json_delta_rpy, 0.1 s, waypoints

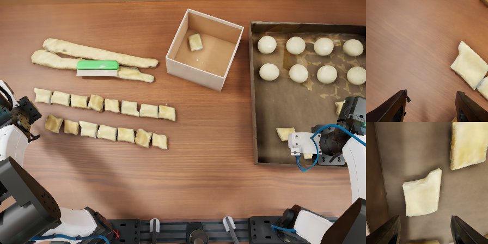R 215 -346 68, 12 -5 -99, 99 -4 12, 47. L 336 490 81, 50 36 -79, 58 -81 0, 44. Camera 38 27 919, 29 0 -96, -2 -100 -1

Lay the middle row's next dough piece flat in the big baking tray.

{"right": {"position": {"x": 4.6, "y": 25.4, "z": 39.2}, "rotation": {"roll": 0.1, "pitch": 0.6, "yaw": -0.1}, "grip": 0.52}, "left": {"position": {"x": 0.2, "y": -0.5, "z": 0.3}, "rotation": {"roll": 0.5, "pitch": 0.1, "yaw": 0.2}, "grip": 0.48}}
